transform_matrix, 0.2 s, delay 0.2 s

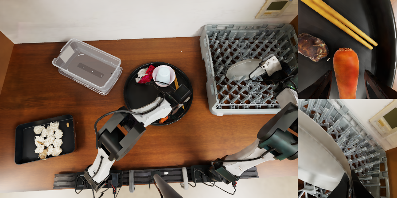R 452 -530 175, 89 -5 -45, 27 -73 63, 3. L 301 -102 26, 21 -21 -96, -73 -69 -1, 47. Camera 26 34 897, 36 -2 -93, -5 -100 0
right matrix: 0.359 0.273 0.892 0.452 0.684 -0.728 -0.052 -0.530 0.635 0.629 -0.448 0.175; gripper: 0.003
left matrix: 0.655 -0.727 0.207 0.301 -0.696 -0.687 -0.208 -0.102 0.293 -0.008 -0.956 0.026; gripper: 0.047

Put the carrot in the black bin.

right matrix: 0.356 0.274 0.893 0.452 0.686 -0.726 -0.051 -0.529 0.634 0.631 -0.447 0.175; gripper: 0.032
left matrix: 0.652 -0.730 0.207 0.301 -0.700 -0.684 -0.207 -0.102 0.292 -0.010 -0.956 0.026; gripper: 0.000
